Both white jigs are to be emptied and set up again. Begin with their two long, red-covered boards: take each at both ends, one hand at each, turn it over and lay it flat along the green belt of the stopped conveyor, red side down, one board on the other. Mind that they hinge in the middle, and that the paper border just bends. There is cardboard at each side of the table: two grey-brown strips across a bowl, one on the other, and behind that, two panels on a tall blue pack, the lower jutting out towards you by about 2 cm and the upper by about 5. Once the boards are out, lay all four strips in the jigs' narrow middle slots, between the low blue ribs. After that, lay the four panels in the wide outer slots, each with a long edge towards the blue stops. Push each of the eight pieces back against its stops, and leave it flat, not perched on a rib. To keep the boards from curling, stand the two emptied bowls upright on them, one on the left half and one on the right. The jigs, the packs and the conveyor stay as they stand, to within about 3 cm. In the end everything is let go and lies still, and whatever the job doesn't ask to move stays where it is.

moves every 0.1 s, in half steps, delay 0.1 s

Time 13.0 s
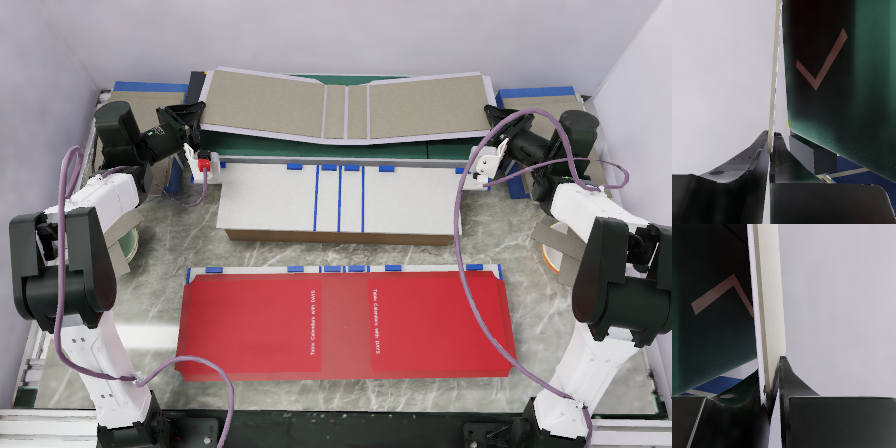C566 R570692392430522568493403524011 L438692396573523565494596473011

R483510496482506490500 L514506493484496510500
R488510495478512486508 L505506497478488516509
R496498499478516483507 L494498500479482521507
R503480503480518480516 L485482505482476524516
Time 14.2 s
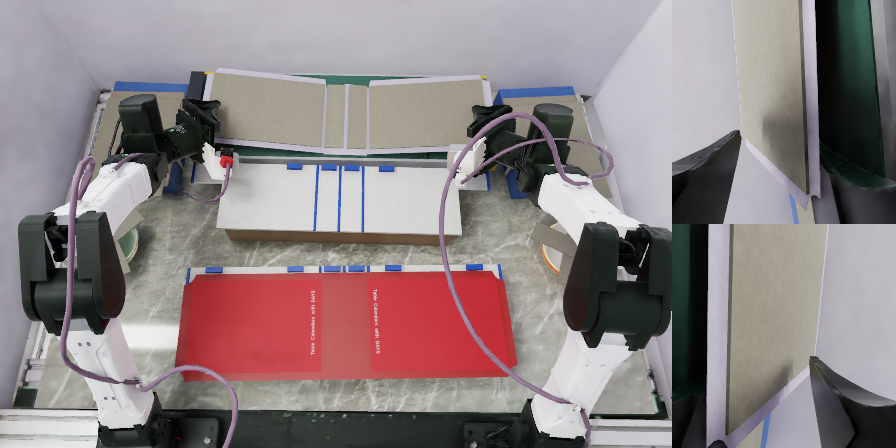C566 R566699391440544567483412543053 L443698395565544562483588456054

R510478498 L483480501500492503500
R512480495 L484480500
R514480493 L486480495
R523480480506500502500 L476480479507500498500
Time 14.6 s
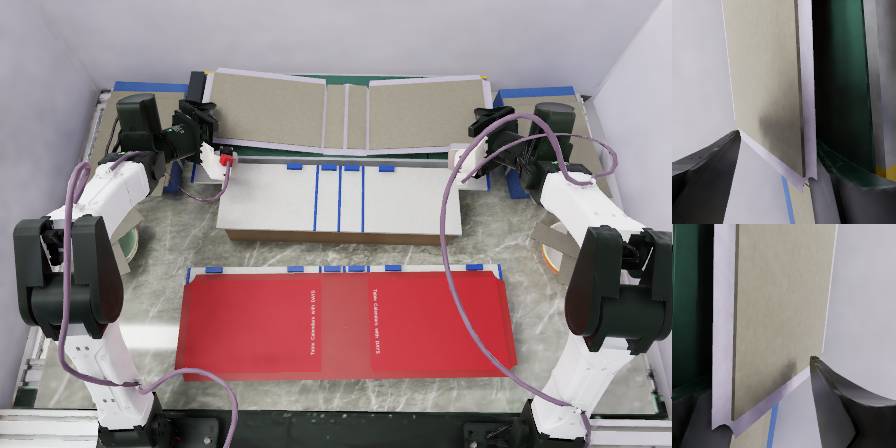C566 R567698389442548566483414548054 L441698394561548563483586452054

R536482465509500502500 L463484463507502498500
R546488450509498502500 L455492451504502498500
R547496443507496501500 L457496446507506498500
R539498443506496505500 L465498446502506494500
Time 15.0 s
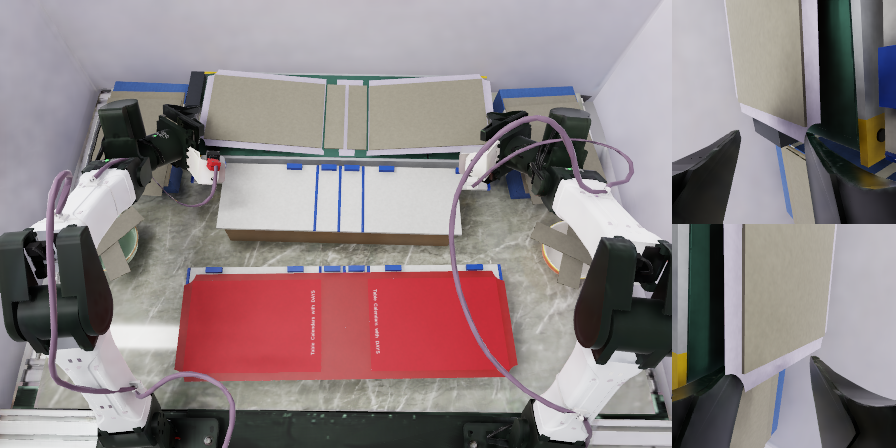C566 R573696384445549568485414549054 L434696389558548566484586451054

R531500443503496508500 L472500444501504490500
R528502440499500513500 L475498444496500486500
R530500441497504516500 L473500442494498482500
R539492428486508522500 L464488429481494476500
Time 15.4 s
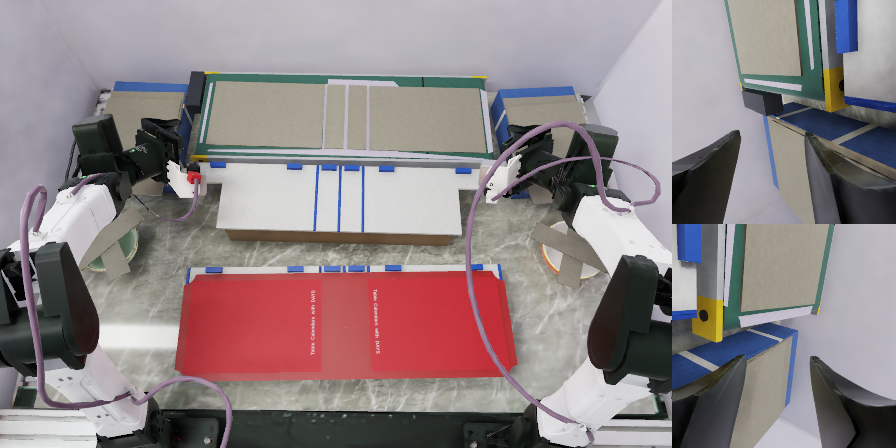C566 R581695376447548569488414550054 L426695381556549567487585449054

R546484413474512530500 L456480414471490469500
R546494405463516537500 L458490402459486462500
R538516398452518543500 L469510396450484457500
R523542398445518548500 L484538393444484451500
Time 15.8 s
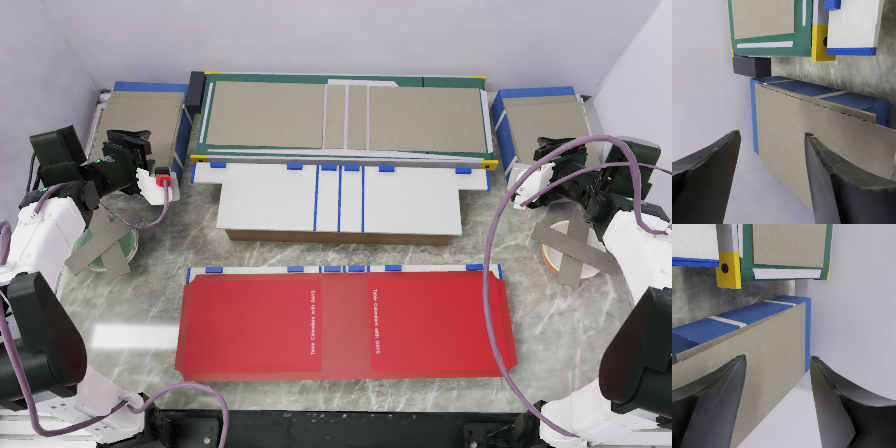C566 R591690365450550571502419559054 L415689370553550568501580440054

R513558400441520552500 L494558394440482447500
R507556403443522554495 L503562394438480446495
R502546403447524555495 L506554396439478445495
R495538405450524555495 L511546399442478444495
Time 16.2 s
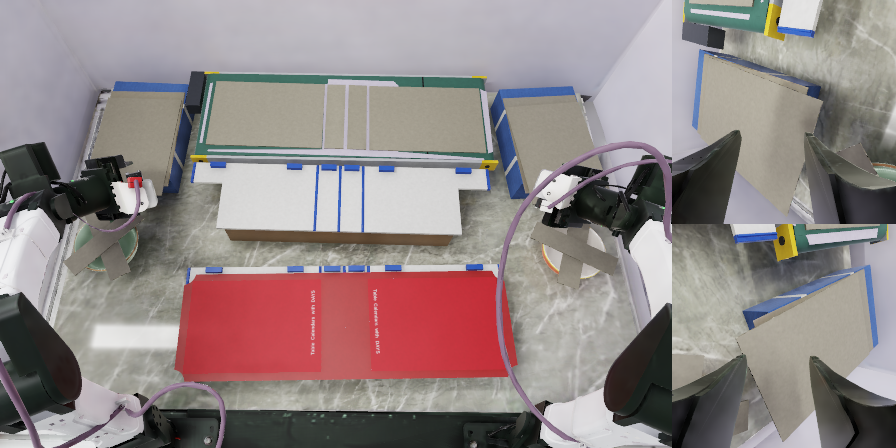C566 R597695351449559563526440576052 L410693357554558562523560423052

R492536406450526555500 L516542400444478443500
R484538406449526556500 L521540399445476441500
R478538407450528557500 L526538400445474441500
R472534407450528557500 L533532404446474440500
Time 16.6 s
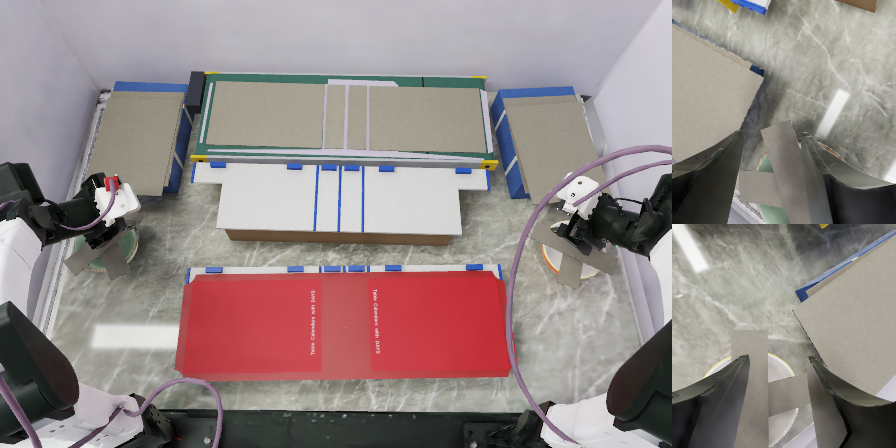C566 R599699338447563557547467581049 L407698343556562555545533417049

R469530407450528560500 L535526408446472440500
R464526410450530560495 L539522412448472438495
R461524413452530561495 L541518414448470438495
R456524417451532563495 L544514416450470438495
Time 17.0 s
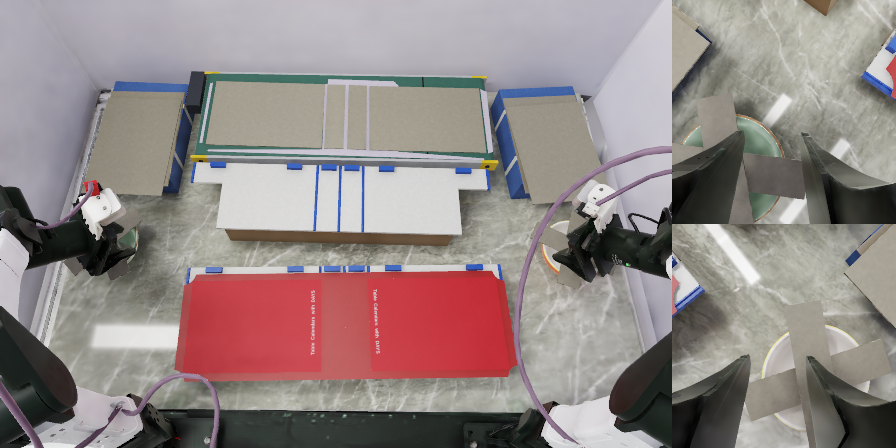C566 R599701326443564551564497576046 L408701331561563549562501421046

R455518418451532563500 L547508419450470438500
R454514422451532563500 L550504424450470438500
R452512427452532564500 L550500430450468438500
R448512431452534564500 L552498434452468437500
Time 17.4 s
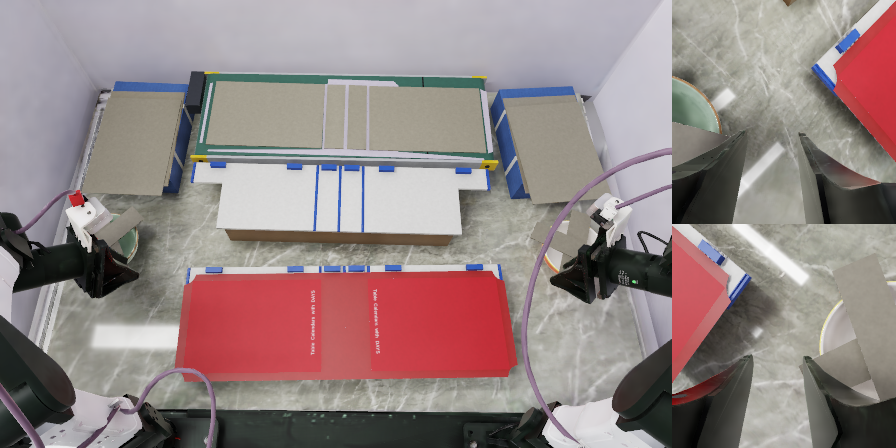C566 R596702315437563546573527562043 L411703319566561544570470435043

R447512436451534566500 L551498436450466435500
R446512440449534567500 L551496441450466435500
R448510444451534569500 L553496445450466435500
R447514448451536569500 L553498451450466435500
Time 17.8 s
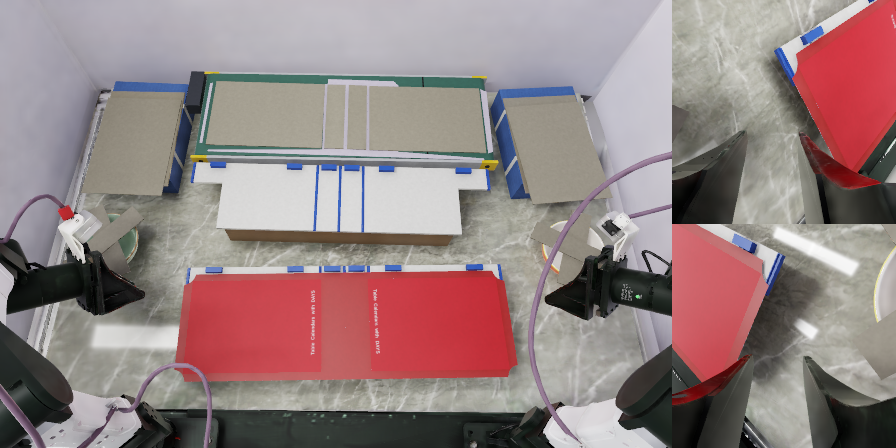C566 R592702306431559543573555541043 L415703310572556541570443457043

R446514453451536569500 L553502454449464434500
R442528457454534566500 L557516459450464433500
R441542462455532564500 L558528463448464431500
R447548472468524552500 L555540474459472443500
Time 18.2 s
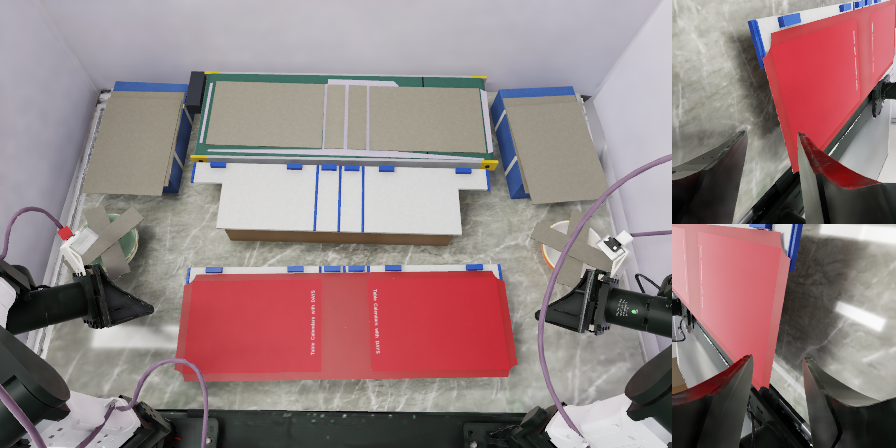C566 R586705298425551541561578515043 L420705302577550540559421483043

R461546487481518537500 L546548484474478456500
R477530502496514523500 L528534501490484472500
R485518508502512515500 L516522509499486480500
R486510507502510515500 L509508514502490486500
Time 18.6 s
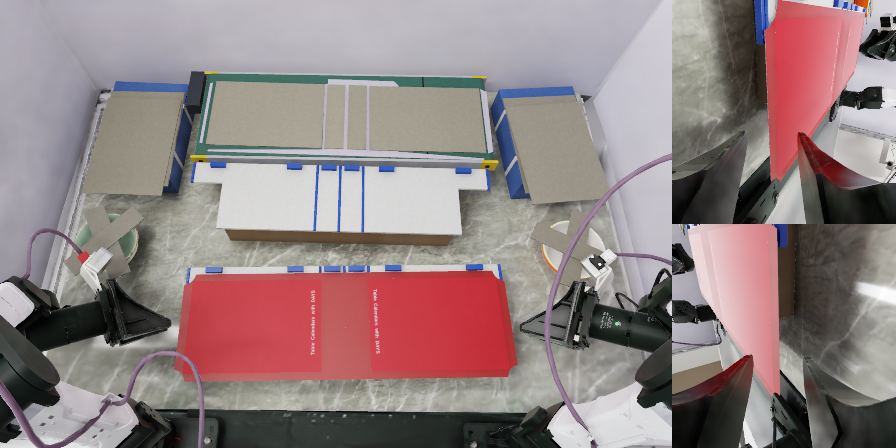C566 R582710294421546540551586502043 L426711297581544538547412502043

R485508505502508515500 L511504512505490486500
R485506502500508516500 L512502508503492484500
R485506502500508516500 L512502508503492484500
R487506502501506514500 L510500506502494486500
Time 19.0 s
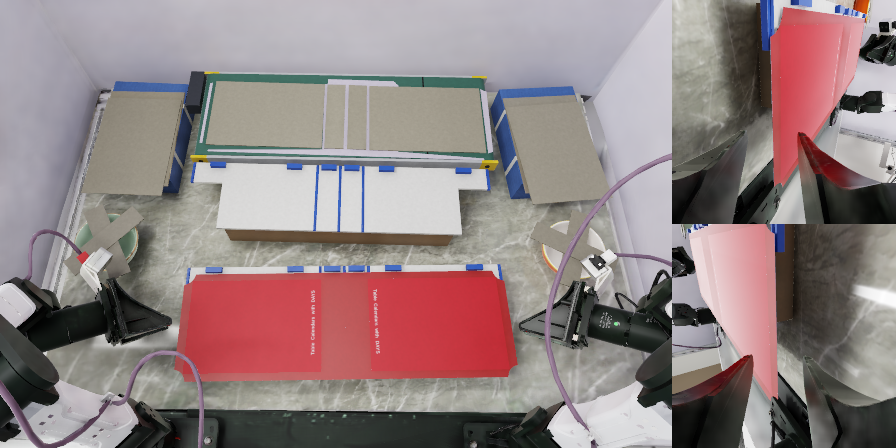C566 R581711295421545541550587501043 L426711298581542540545411502043

R492502503502506510500 L508500507502496491500
R499500504 L503498505504496495500
hold
hold
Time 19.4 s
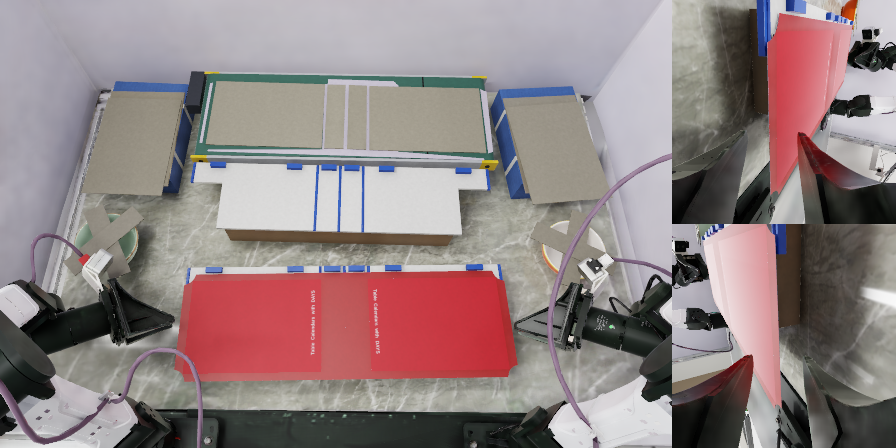C566 R580711295419540543544590500043 L427711299582538543541409503043

hold
hold
hold
R478506507 L521506503
R457510516502498501500 L542510507
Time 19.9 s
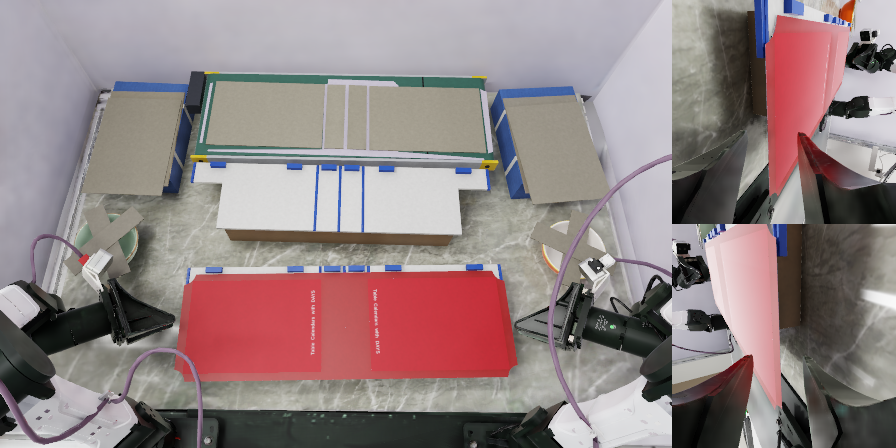C566 R580711295420540544544590500043 L427711299582537544540408503043

R438512526 L559512512
R432508536503500503500 L562508520
R441506544 L552506529506498505500
R451504547506506502500 L545504534506494502500
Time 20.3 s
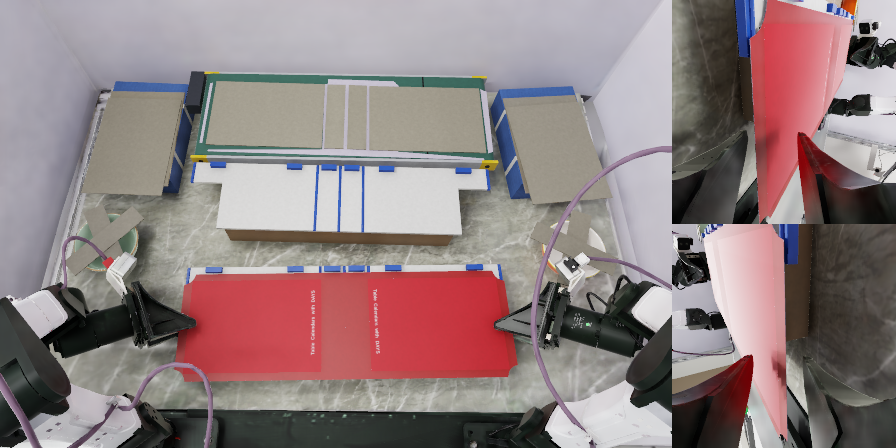C566 R570714296418539541543590500043 L437714298583538540540408504043

R472498542505506504500 L525500532506494502500
R490492533505506504500 L509494529506494500500
R497474524505506510500 L498474527507492492500
R494458516504506517500 L501458520506494484500
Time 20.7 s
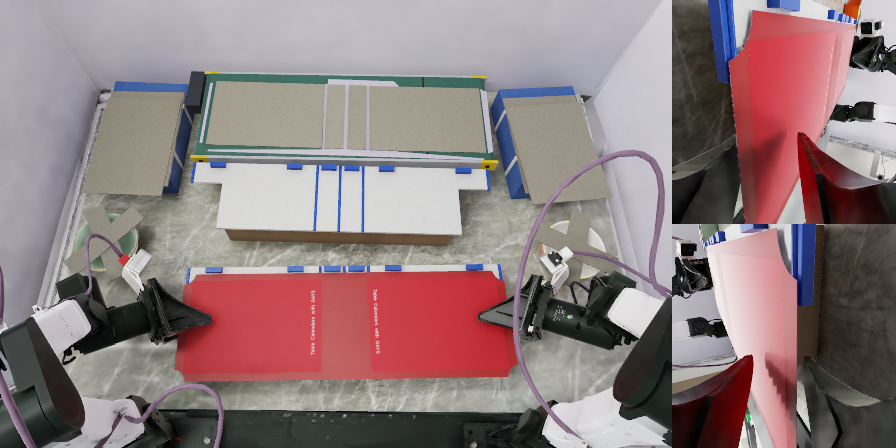C566 R565715300418538543541591499043 L442715300582539542541409504043

R491444513504504522492 L505444515507496477492
R491434511505504525492 L506434511507496474492
R492432512505504525484 L506432511507496474484
R494432513509504523489 L506432508508496475489
